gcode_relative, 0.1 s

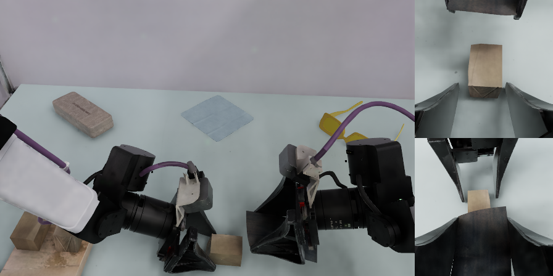R 298 -65 81, 9 95 -30, 100 -9 -1, 61. L 298 12 20, 2 -92 -39, -100 -3 3, 62. Camera -34 7 565, 75 3 -67, 5 -100 1

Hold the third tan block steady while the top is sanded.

T1 G91 G1 X4.2 Y-11.2 Z1.4 A0.1 B-0.1 C-1.4 S42.9
T2 G91 G1 X0.0 Y-2.4 Z1.0 A2.1 B0.0 C-0.1 S62.2
